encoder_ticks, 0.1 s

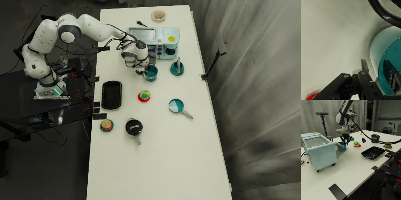R joints 10 44 -19 -96 22 139 54, 678 -81 81, 3 2 -100, 96 28 3, 28. Camera 474 -960 1403, 12 43 -89, 96 -29 -1
2162,2548,1828,951,2296,3628,2664,28

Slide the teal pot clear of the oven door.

2155,2552,1837,951,2296,3646,2646,28
